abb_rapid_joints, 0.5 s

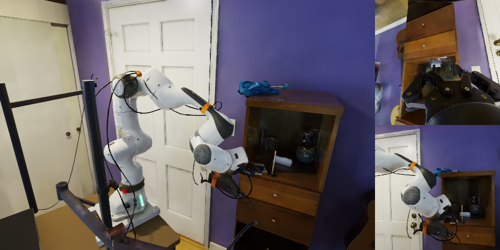R joints -81 -2 10 -133 74 122 -121, 346 -456 -308, 85 5 -53, -5 100 1, 64. Camera -383 -922 184, 61 73 -31, 77 -64 0
MoveAbsJ [-80.8,-1.7,10.3,-132.9,74.2,122.3,-121.3], vmax, fine, tool0;
g_MoveTo 63.5;

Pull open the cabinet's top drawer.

MoveAbsJ [-80.7,22.5,10.5,-111.7,71.9,116.9,-126.9], vmax, fine, tool0;
g_MoveTo 48.5;
